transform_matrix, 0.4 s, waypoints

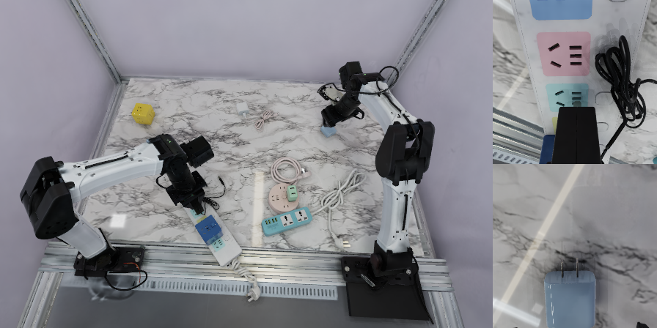R 504 -310 74, 22 10 -97, 51 -86 2, 66. L 158 145 98, -21 -15 -97, 62 -78 -2, 25. Camera -114 -29 872, 47 3 -88, 4 -100 -1
right matrix: 0.835 0.506 0.215 0.504 0.496 -0.862 0.102 -0.310 0.237 0.022 -0.971 0.074; gripper: 0.066
left matrix: 0.755 0.621 -0.210 0.158 0.604 -0.783 -0.146 0.145 -0.255 -0.017 -0.967 0.098; gripper: 0.025

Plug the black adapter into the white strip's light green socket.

left matrix: 0.754 0.621 -0.214 0.159 0.607 -0.783 -0.134 0.145 -0.251 -0.029 -0.968 0.092; gripper: 0.000
